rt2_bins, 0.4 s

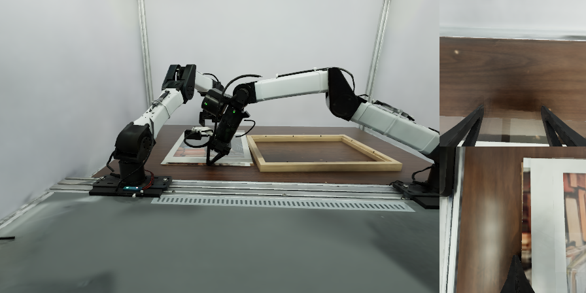R 138 205 22, 1 44 -90, 100 3 3, 0. L 614 235 26, 55 3 -84, 4 -100 -1, 88. Camera -560 130 303, 95 6 -31, 6 -100 0

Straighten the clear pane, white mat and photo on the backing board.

0 131 129 126 127 128 126 255 124 127 119 129 135 127 17
